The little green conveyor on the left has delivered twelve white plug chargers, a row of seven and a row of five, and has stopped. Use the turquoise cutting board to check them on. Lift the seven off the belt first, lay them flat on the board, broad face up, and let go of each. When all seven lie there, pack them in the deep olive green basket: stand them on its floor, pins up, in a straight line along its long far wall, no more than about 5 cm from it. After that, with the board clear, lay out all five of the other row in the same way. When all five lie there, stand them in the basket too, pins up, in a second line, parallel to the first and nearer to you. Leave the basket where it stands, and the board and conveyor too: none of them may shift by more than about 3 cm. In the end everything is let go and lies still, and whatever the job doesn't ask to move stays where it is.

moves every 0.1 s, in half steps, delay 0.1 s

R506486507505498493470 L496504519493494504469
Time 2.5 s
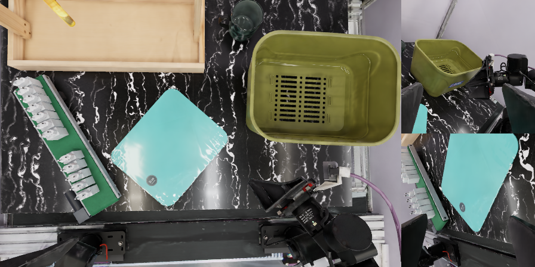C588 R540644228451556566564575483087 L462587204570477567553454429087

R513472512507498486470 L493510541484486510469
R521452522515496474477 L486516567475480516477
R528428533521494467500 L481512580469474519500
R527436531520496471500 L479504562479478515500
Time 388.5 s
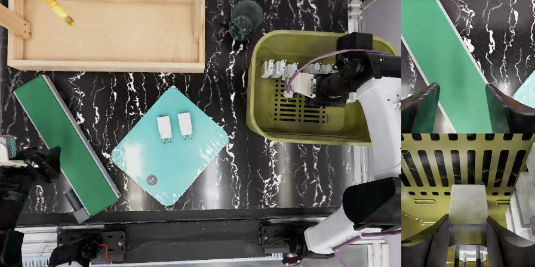C588 R598678282511599500501500600036 L411649243500563578600499500051

R503502512
R503504505
hold
hold
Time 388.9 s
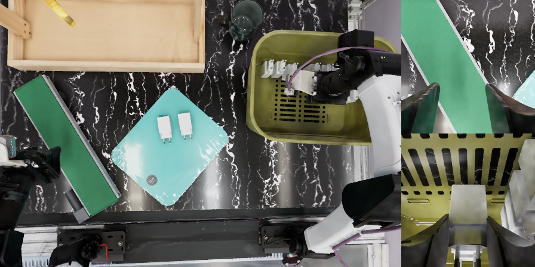C588 R599678284511599501501499600036 L411649243500563578600499500051

hold
R496500499
R496500499
R496500501
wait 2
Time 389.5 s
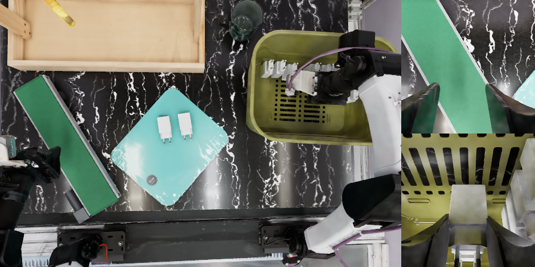C588 R599678283510599501501499600036 L411649243500563578600499500051

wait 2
R498504500
R500508500
R498508500500500500517
R498508500500500500517
R500508500500500500515
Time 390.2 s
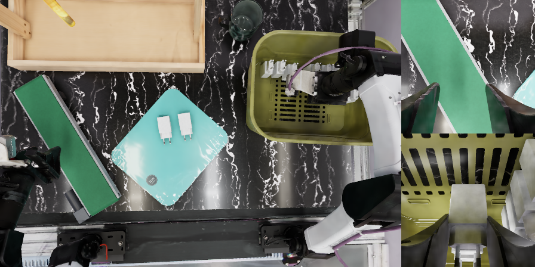C588 R599678284510599501501499600050 L411649243500563578600499500051

R500508500
R498508500
R498506500
R500506500
R500488500506500501500
R500470498510500500500
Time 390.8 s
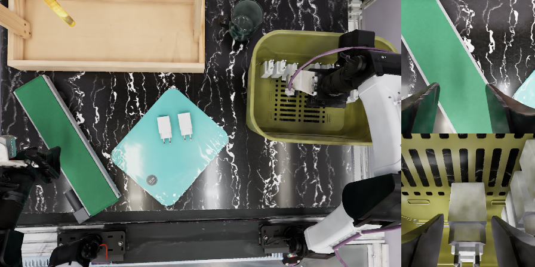C588 R599678284510599501501499600052 L411649243500563578600499500051

R500424498520500500500
R501374504532500497500
R484334512549504499500
R484358510543504501500
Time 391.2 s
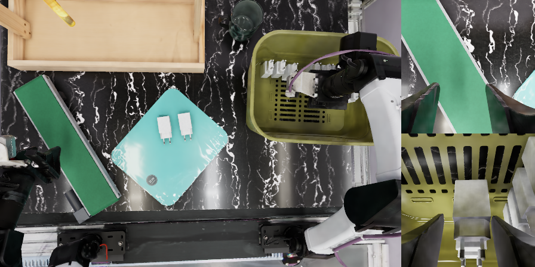C588 R598670283510599508501492600052 L411649243500563578600499500051

R469372507542506505500
R450392505541512511505
R425394504547514516505
R398382504556516520500
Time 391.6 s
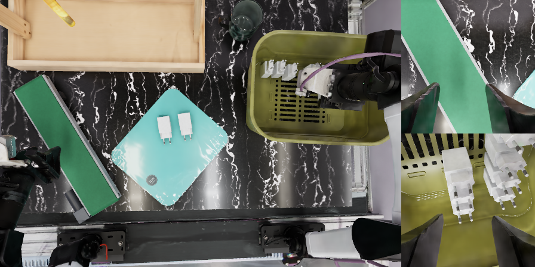C588 R594656284508597524505476597056 L411649243500563578600499500051

R386374505561520525500
R391388506557522526500
R399408506551522528500
R411426507545522527500
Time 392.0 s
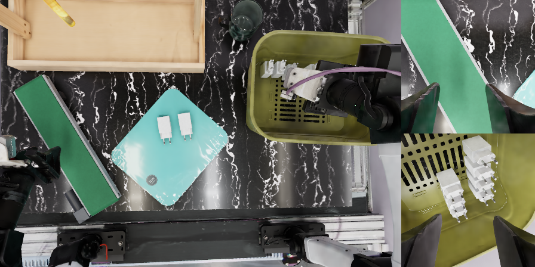C588 R577642283502589545513455588056 L411649243500563578600499500051

R413436505543520527500
R413434503543520529500
R413430503545520529500
R413430503546522531500
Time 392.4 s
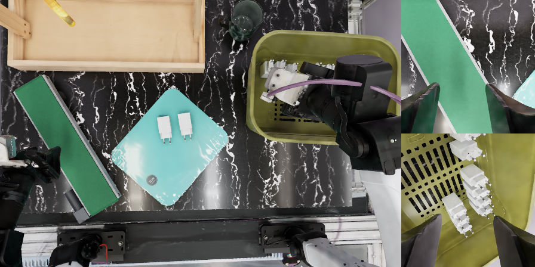C588 R563639281494583555523448582056 L411649243500563578600499500051

R411432505546524533500
R415438504544524533500
R413444505544524533500
R413448503545524537500
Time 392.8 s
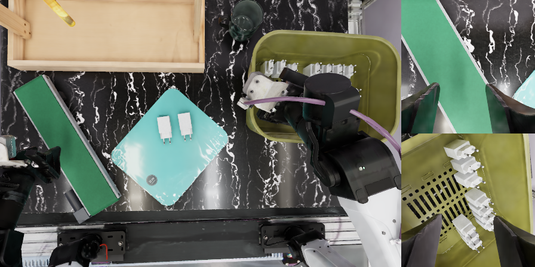C588 R549636280489575565534441574056 L411649243500563578600499500051

R417448504545524537500
R417454504544526540500
R417456506544526543500
R422460507544526543500
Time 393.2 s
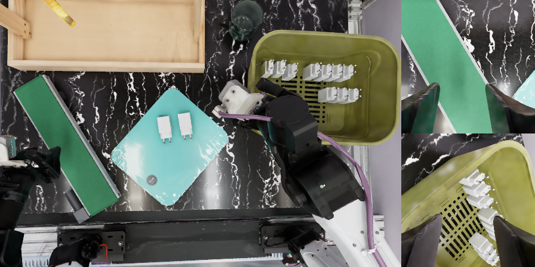C588 R536638277485566573545439565056 L411649243500563578600499500051

R423468505543526546500
R423470505543528548500
R426472506541528548500
R427480504540528551500
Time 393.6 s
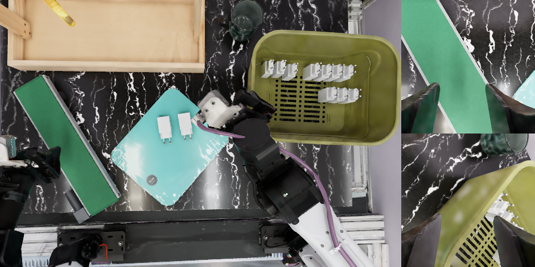C588 R524643274482557580557439555056 L411649243500563578600499500051

R429490505538528551500
R431504505536528551500
R433516501532526550500
R434518498532526552500
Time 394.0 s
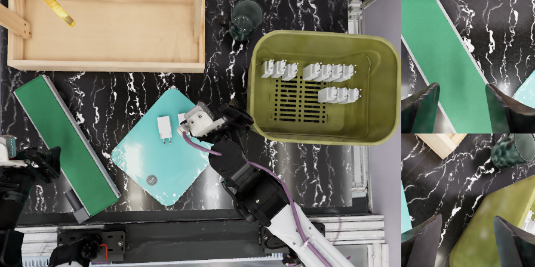C588 R514650272480546587569444545056 L411649243500563578600499500051

R438510497532526554500
R439510495533526558500
R443512492532526561500
R449504493529524559500
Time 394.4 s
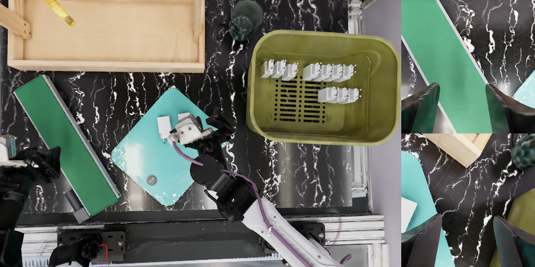C588 R506661268480536591580452537056 L411649243500563578600499500051

R453504490528524561500
R457500489526524564500
R463496490526522560500
R469494490523520556500
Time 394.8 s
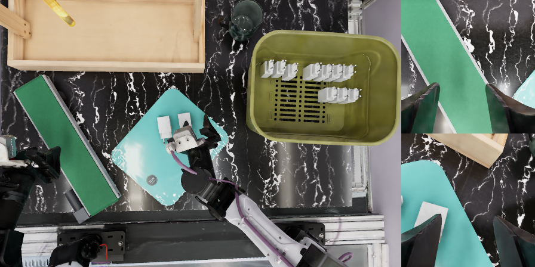C588 R499670265480527594589466529056 L411649243500563578600499500051

R476484493520518553500
R480478494517518549500
R484478493516516546500
R487476495514514538500
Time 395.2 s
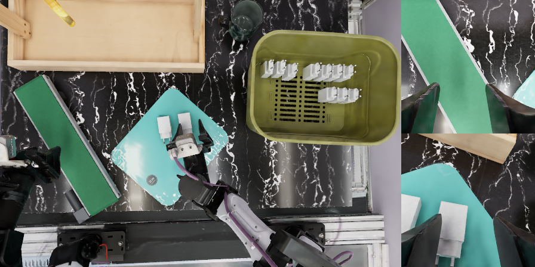C588 R496673263481520596595479523056 L411649243500563578600499500051

R490480494511512532500
R493482495510512528500
R492482493508510529500
R492488492508510527500
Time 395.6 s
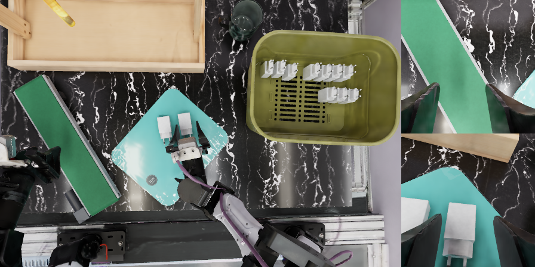C588 R495674262483516597597486520056 L411649243500563578600499500051

R492488492508510525500
R495484495507508523500
R498480498508508519500
R498474500508508517500
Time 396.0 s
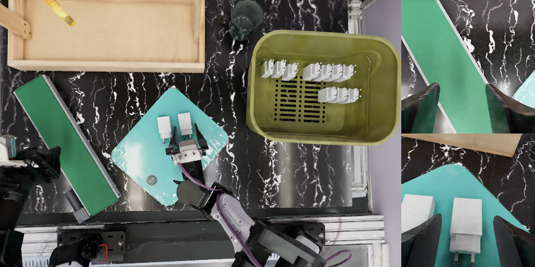C588 R494675261483515597598490519056 L411649243500563578600499500051

R500476500507508515500
R500478500505506513500
R500478500505506513500
R498480498505504511500
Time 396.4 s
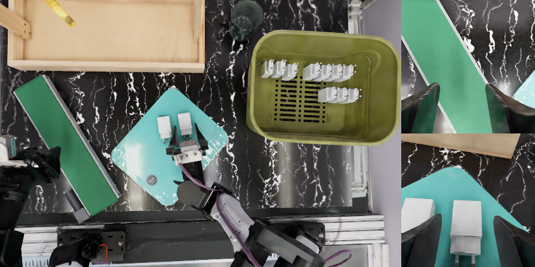C588 R495674261484513598598493517056 L411649243500563578600499500051

R500484500504504509500
R500488500503502505500
R500492500
hold
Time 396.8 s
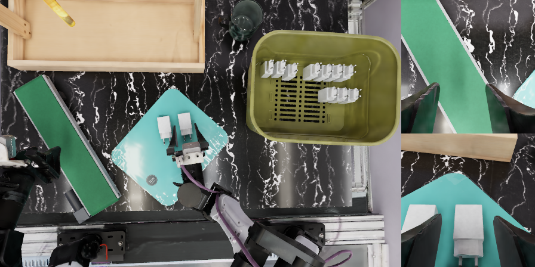C588 R495672261486511598599496515056 L411649243500563578600499500051

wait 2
R500520500
R498534500
R498546500
R500552500499500496500
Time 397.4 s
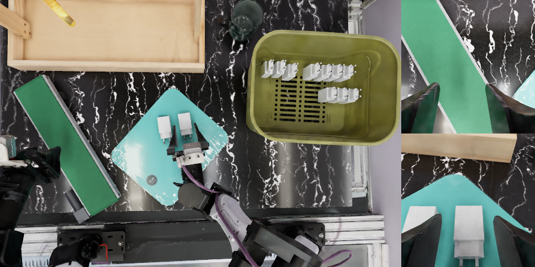C588 R495675261486511598599496515056 L411649243500563578600499500051

R498540500
R497526503
R495520503
R495520503
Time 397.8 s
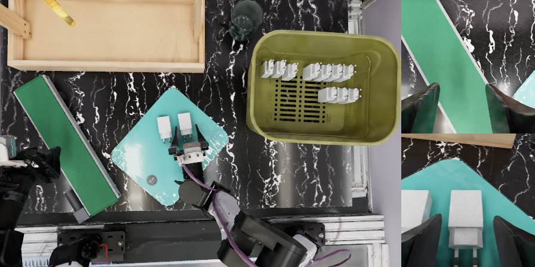C588 R495681261486511598599495515056 L411649243500563578600499500051

R493520504
R493520504
R491514504
R491506506
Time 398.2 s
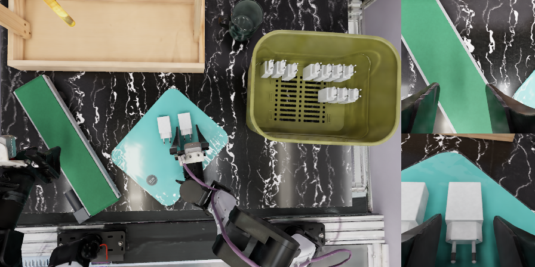C588 R496684260486512598599495515056 L411649243500563578600499500051

R491502506
R491502506
R491502506
R491504506
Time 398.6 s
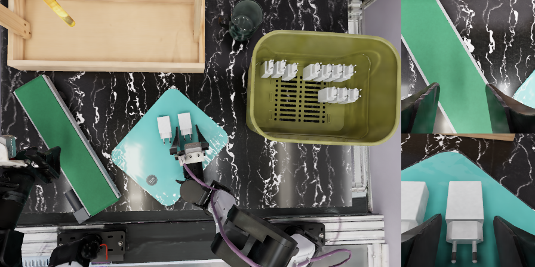C588 R495684260486511598599496515056 L411649243500563578600499500051

R493502504
R497502503
hold
hold
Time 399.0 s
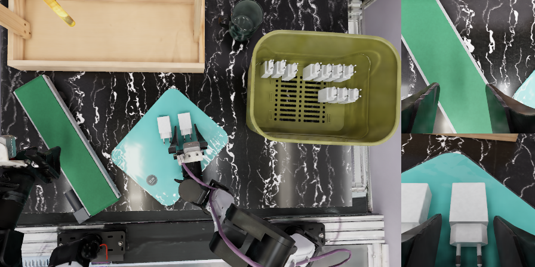C588 R494684261486511598599496515056 L411649243500563578600499500051

hold
R500500500500502500471
R502500500500502500471
R502502500500502500479
R502502500498500500493
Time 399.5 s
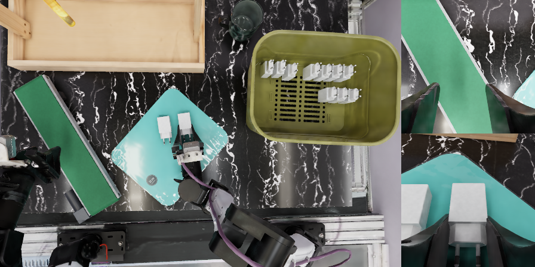C588 R494684261486510599599496514036 L411649243500563578600499500051

R502502500498500500492
R500502498498500500492
R502472498
R502442498497500497490
R509412504495498487490
R517384511494498481490
R530378516491496469490
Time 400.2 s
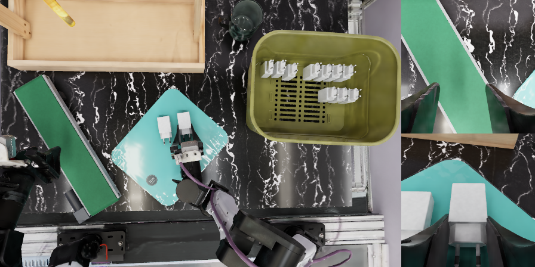C588 R494674261486512598599494514036 L411649243500563578600499500051

R541392520484492454490
R555408527479490441490
R560408532476488438490
R566406529474484436490
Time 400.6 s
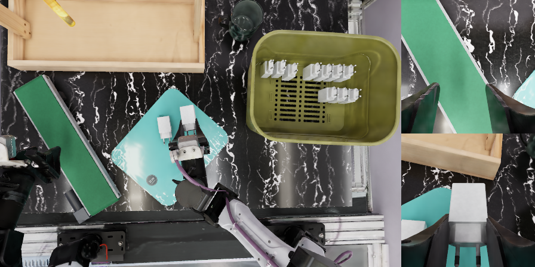C588 R499656266487519597596478517036 L411649243500563578600499500051

R573408523470480437490
R584412518467478436490
R591416515465476436490
R600424509464474438490
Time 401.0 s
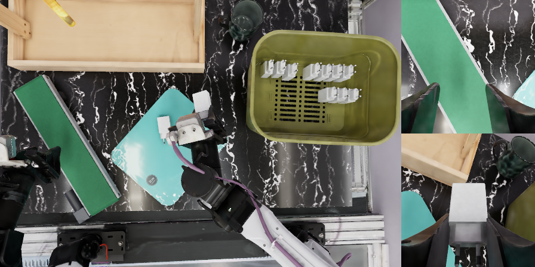C588 R508640272488532594587457525036 L411649243500563578600499500051

R606430505462474441490
R606444499462474447490
R601454494463472451490
R586466489469474460490
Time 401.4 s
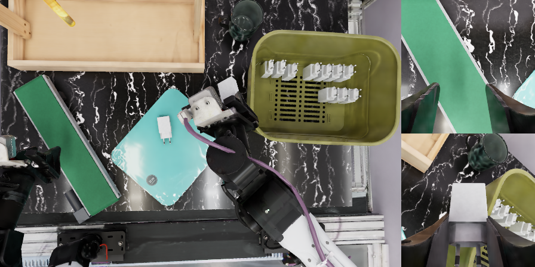C588 R522629276491548587572442539036 L411649243500563578600499500051

R585474487468474464490
R588476491468474466490
R578474493474476473490
R581488496472478473490
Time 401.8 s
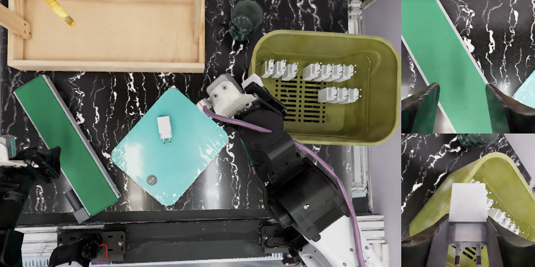C588 R535626278493561579558438553036 L411649243500563578600499500051

R581508496467476472490
R573516496468478476490
R577530504466478477490
R574540502465476479490
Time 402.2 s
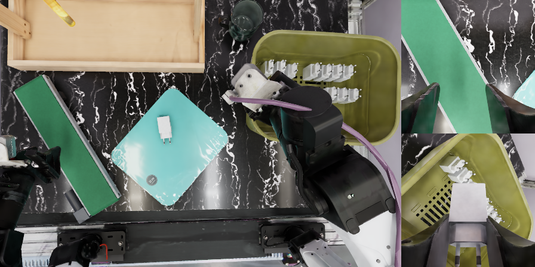C588 R547626279496571571547439564036 L411649243500563578600499500051

R570540503465478481490
R573544504466478483490
R570546503466478483490
R568548503466476485490
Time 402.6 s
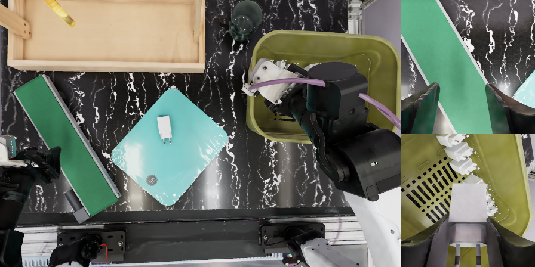C588 R558633281499581558536446576036 L411649243500563578600499500051

R570554503464476485490
R570558501464476487490
R569560499465478489490
R567564497465478489490
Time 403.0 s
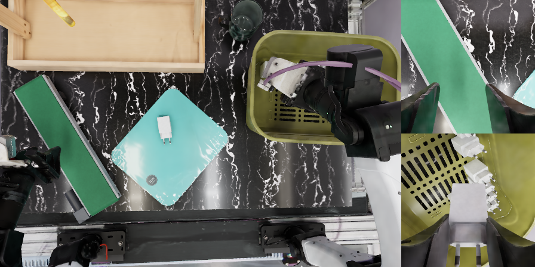C588 R570643283503589545526456586036 L411649243500563578600499500051

R565564498463476490490
R561564497463476492490
R558568495463476492490
R557572489461478492490
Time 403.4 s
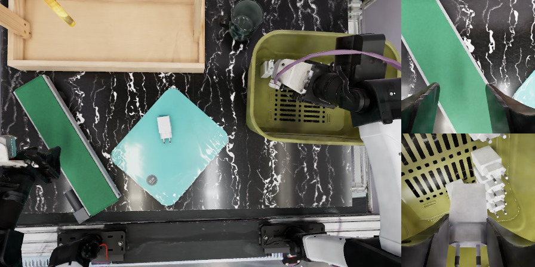C588 R580653285506595530516469594036 L411649243500563578600499500051

R550568487464478494490
R546566488466480493490
R540560485468482493490
R536552486472486494490
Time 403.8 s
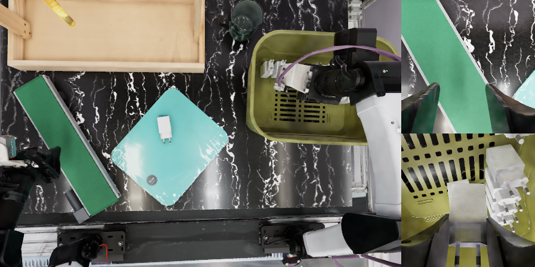C588 R586665286508598516506483598036 L411649243500563578600499500051

R527538484476490495490
R521532483481494498490
R515526482484496500490
R513524483484498501490
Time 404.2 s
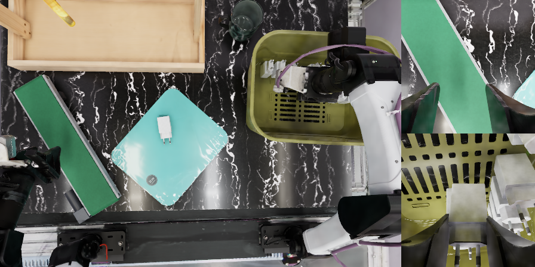C588 R589671286510599510501490599036 L411649243500563578600499500051

R511524483484500501490
R510520481486500501490
R510518479486502501490
R510516479486502503490
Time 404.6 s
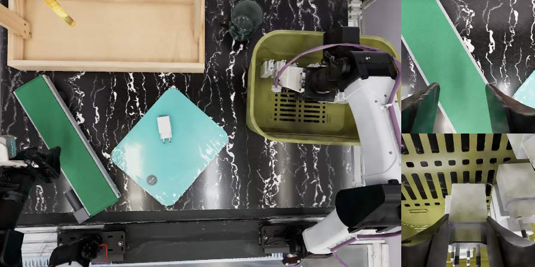C588 R589675287510599508501492600036 L411649243500563578600499500051

R510518479486502503490
R510516479486502503490
R509510477488502503490
R510504479490502502490
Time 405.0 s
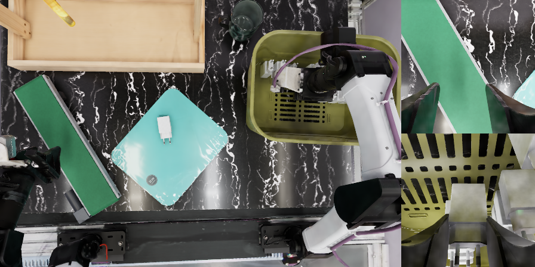C588 R589677287510599505501495600036 L411649243500563578600499500051

R510500479490502502490
R508500480490502502490
R510500479490502502490
R508502480490500502490
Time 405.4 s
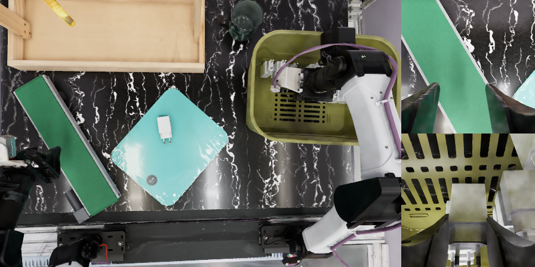C588 R589677286510599504501496600036 L411649243500563578600499500051

R505502485492500502490
R500502490
R497502497
hold
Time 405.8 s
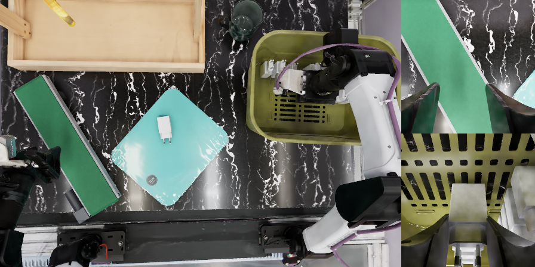C588 R591677284510599501502499600036 L411649243500563578600499500051

R497500503
R497500503
R497500503
R497500503
R497500503
R496500501
hold
R498504500
R498508500
R498508500502500500517
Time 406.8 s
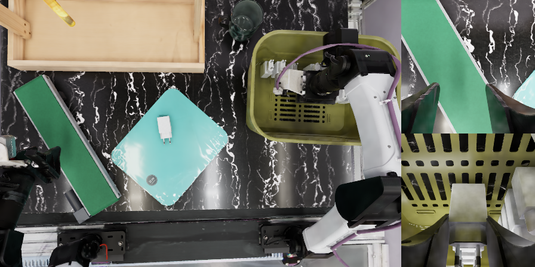C588 R590677284510599501501499600036 L411649243500563578600499500051

R498506500502500500517
R498508500500500500515
R500508498
R500506498
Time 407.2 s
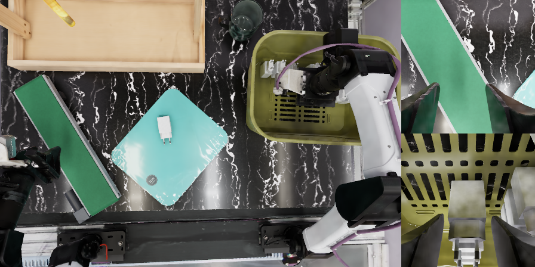C588 R590677284510599501501499600052 L411649243500563578600499500051

R500506500
R500506498
R500488498504500499500
R499470496508500500500
R500424498520500500500
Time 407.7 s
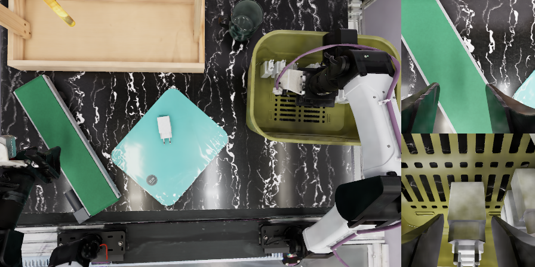C588 R590679284510599500501499600052 L411649243500563578600499500051

R500376502533500499500
R483336508548504502500
R484358512542504503500
R470370505542508505500
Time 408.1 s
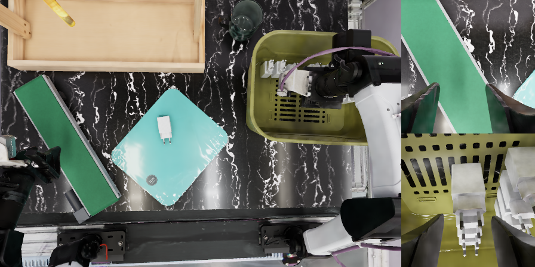C588 R590663284510598515502485599052 L411649243500563578600499500051

R445392502543512511505
R422390499548516514505
R397376498558518520500
R388370502562522523500
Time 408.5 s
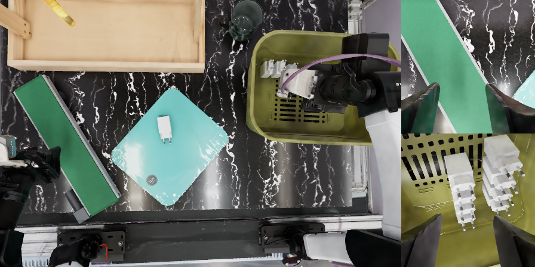C588 R581651283507595530506470595056 L411649243500563578600499500051

R392392503557524526500
R402414503551524526500
R415430504544524525500
R419438504544524525500
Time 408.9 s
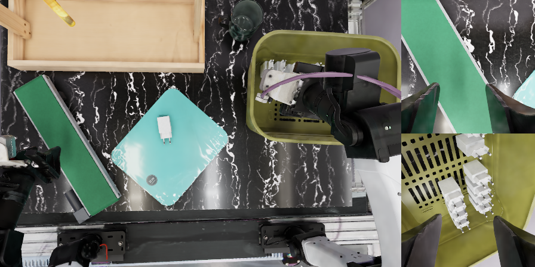C588 R563640281499588548515453587056 L411649243500563578600499500051

R417434504545526527500
R417432504547526527500
R413434505547526528500
R413442505546526531500
